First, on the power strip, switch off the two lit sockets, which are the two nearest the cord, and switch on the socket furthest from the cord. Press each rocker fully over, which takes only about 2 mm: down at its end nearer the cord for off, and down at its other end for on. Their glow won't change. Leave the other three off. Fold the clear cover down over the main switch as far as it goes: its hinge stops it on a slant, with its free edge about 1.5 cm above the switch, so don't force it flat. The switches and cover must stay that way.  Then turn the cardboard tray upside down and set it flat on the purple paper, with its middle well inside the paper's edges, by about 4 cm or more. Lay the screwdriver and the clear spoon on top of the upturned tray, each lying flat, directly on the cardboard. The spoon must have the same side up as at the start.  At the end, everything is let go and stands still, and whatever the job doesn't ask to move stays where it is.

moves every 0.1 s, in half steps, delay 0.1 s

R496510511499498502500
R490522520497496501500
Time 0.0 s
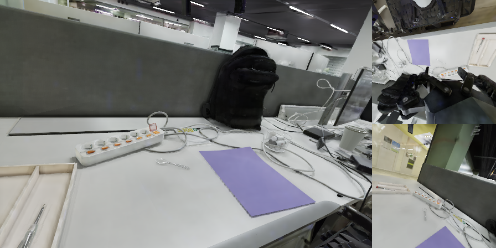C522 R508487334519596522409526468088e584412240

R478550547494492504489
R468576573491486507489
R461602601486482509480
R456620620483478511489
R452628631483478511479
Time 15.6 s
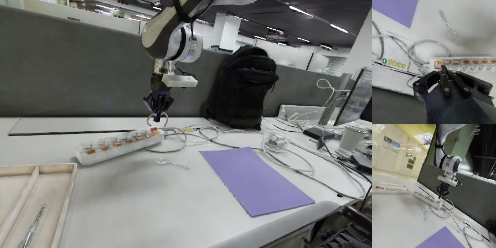C522 R481565410500600498431499428007e548443329

R445494335495522492500
R446490323495524492508
R450486318493524491505
R456486320493524491508
R459488323493524491500
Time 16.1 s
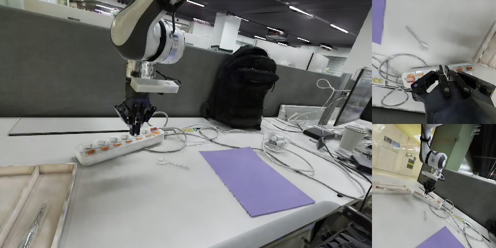C522 R468568381503600492424497435014e542438321

R460490326495524492508
R459492328495526492505
R457492327495526490508
R456492329495526490500
R454492330495526492507
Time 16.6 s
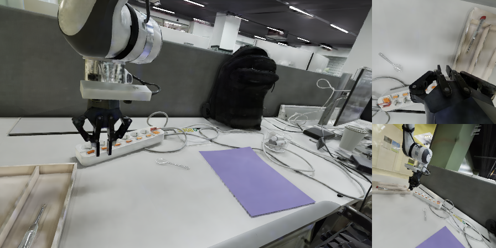C522 R457569348506599486417497445026e537434312

R453492332495524492500
R458492347495524492508
R461494361497522492500
R474492396498518493500
R482494424498516493500
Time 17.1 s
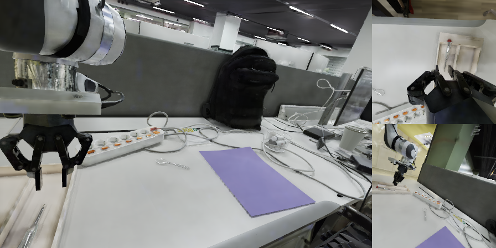C522 R446570318508598480411498455035e532433305

R494494459500512496500
R501494481501510496500
R505494493501508496500
R506494496501506498500
R506494496501506498500
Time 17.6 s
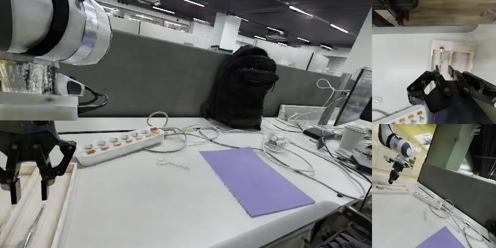C522 R444570311509597479409499458035e530433302

R506494496501506498500
R506494496
R505494498
R505494498
R503494499
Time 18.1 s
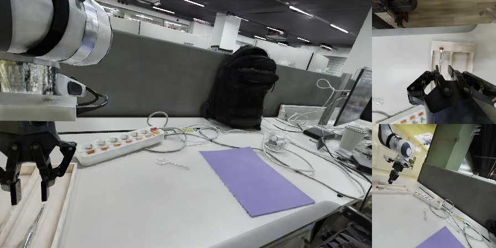C522 R444570311509597479408499460035e530433302

R503496499
hold
hold
hold
hold
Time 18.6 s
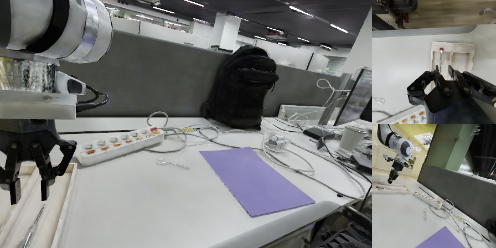C522 R445569310509597479408500460035e530432301

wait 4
R500512494
R503526486
R506546472
R510564463
R507568464
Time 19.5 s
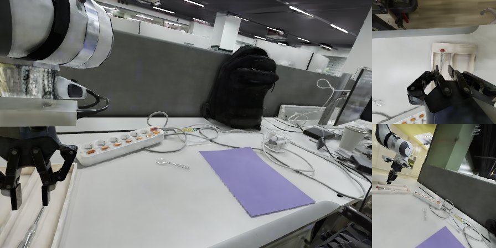C522 R446572308509597479408500460035e530433301

R507566471
R503556482
R499546491
R497540497
R494538498
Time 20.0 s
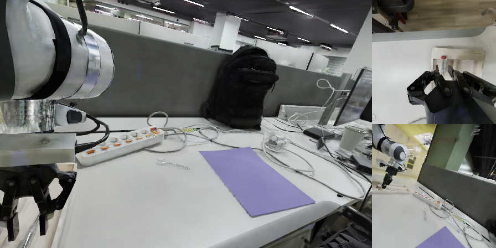C522 R448581303509597479408500461035e527436301

R494530498
R494524500
R493518502503498499465
R492514503503498499465
R492514503503498499468
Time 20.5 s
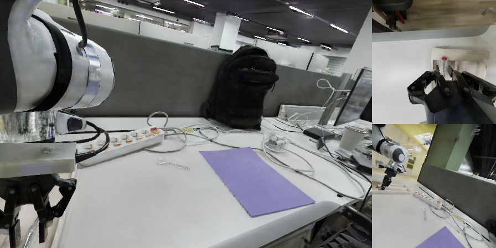C522 R448583303509597478408500461028e526437302

R492512503502500501477
R492510503500500500485
R492510503500500500485
R493510502500500500485
R493510502
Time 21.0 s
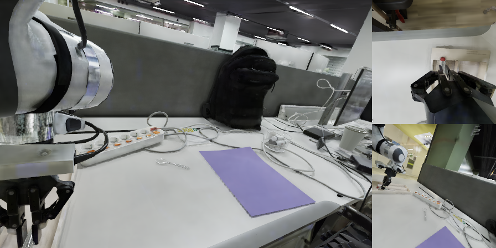C522 R448584303509597480408501460015e525437302

R493510502
R495510502
R495510502
R495510502
R495510502
R496510500
R496510500
R497510501
R498510499
